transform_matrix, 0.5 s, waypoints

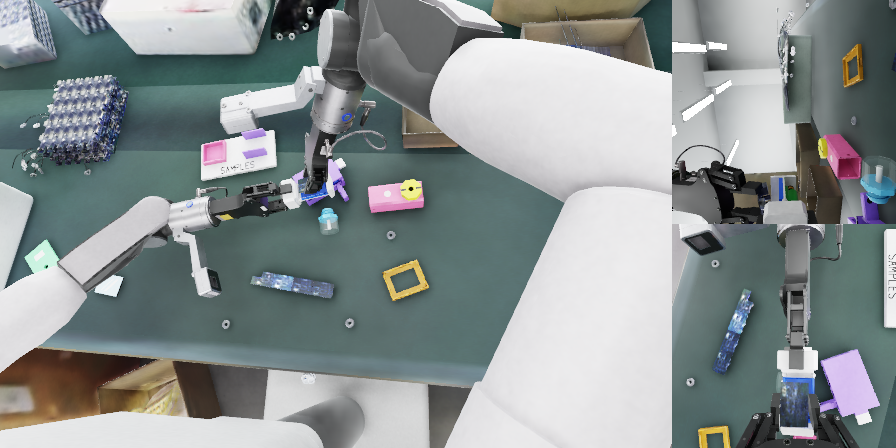R 432 -35 168, -22 39 -89, 97 19 -15, 26. L 420 13 130, 20 -98 1, 2 0 -100, 40. Camera 152 -204 737, 33 19 -92, 6 -98 -18
right matrix: -0.107 0.971 -0.216 0.432 0.901 0.186 0.392 -0.035 0.420 -0.152 -0.895 0.168; gripper: 0.026
left matrix: -0.979 0.023 0.200 0.420 -0.201 -0.003 -0.980 0.013 -0.022 -1.000 0.008 0.130; gripper: 0.040

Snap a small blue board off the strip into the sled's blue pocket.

right matrix: -0.097 0.973 -0.209 0.432 0.901 0.175 0.397 -0.035 0.423 -0.150 -0.894 0.158; gripper: 0.014
left matrix: -0.980 0.019 0.196 0.419 -0.196 0.000 -0.981 0.012 -0.019 -1.000 0.003 0.129; gripper: 0.028
